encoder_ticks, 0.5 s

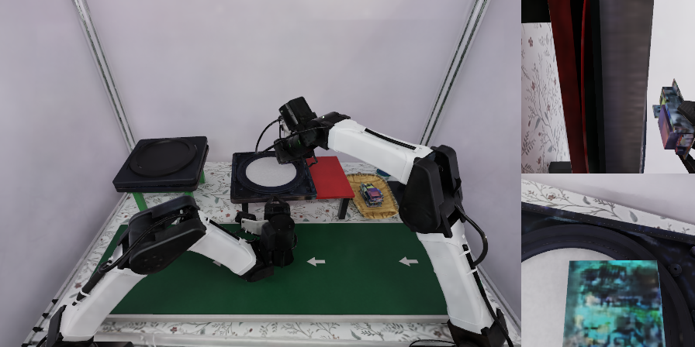R joints 39 128 125 -43 14 15, 490 -57 219, 69 24 -69, 32 -95 -1, 49. L joints -65 138 80 57 -70 -89, 363 -18 132, 100 7 0, 0 -2 100, 41. Camera -200 -4 667, 80 3 -60, 2 -100 -2
2487,3506,3472,1563,2206,2214,49,1308,3620,2964,2702,1253,1038,41

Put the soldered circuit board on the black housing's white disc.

2513,3548,3488,1579,2175,2180,42,1308,3613,2962,2700,1250,1036,42
